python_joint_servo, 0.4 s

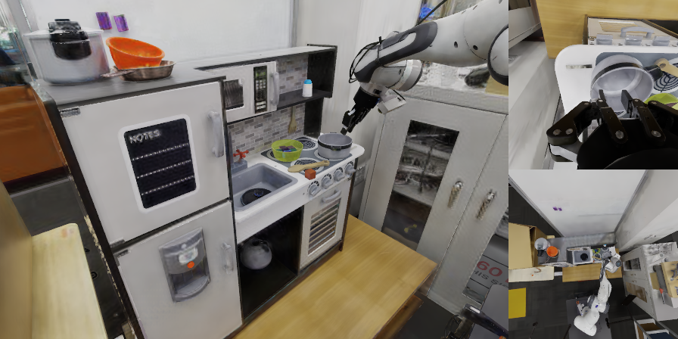R joints -37 49 4 -66 14 132 -42, 721 -427 96, 38 5 -92, -1 100 4, 32. Camera 221 457 469, 67 -57 -48, -66 -75 -3
arm.servo_j([-0.640, 0.862, 0.076, -1.160, 0.238, 2.299, -0.740])
arm.gripper.move(0.032)

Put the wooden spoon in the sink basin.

arm.servo_j([-0.706, 0.833, 0.187, -1.202, 0.269, 2.241, -1.038])
arm.gripper.move(0.031)
